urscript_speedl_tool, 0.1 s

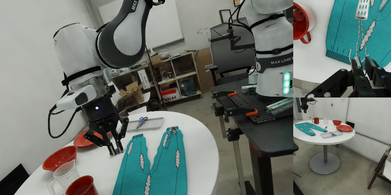R -173 258 419, 0 100 -4, 97 1 24, 14. Camera 439, -10 30 95, 95 30 0

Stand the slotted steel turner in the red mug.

speedl(in_tool([0.002, -0.100, -0.067, 0.12, -0.46, 0.55]), a=5)
rq_move(255)
